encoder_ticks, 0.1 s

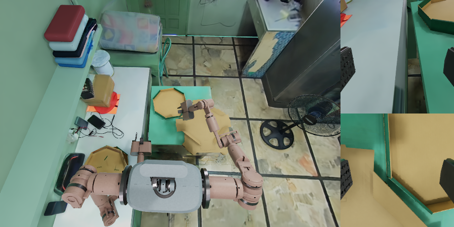R joints -46 90 67 -62 33 82 -82, 578 -85 115, 23 39 -89, 93 16 32, 82. L joints -55 -95 145 -106 96 59 -68, 377 218 112, 92 11 -37, 6 -99 -16, 81. Camera -15 -29 1345, 43 2 -90, 3 -100 0
1528,3069,2807,1337,2429,2983,1115,82,1417,962,3701,845,3139,2718,1272,81

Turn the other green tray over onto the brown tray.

1531,3077,2799,1351,2431,2966,1091,82,1417,962,3701,845,3139,2718,1272,82
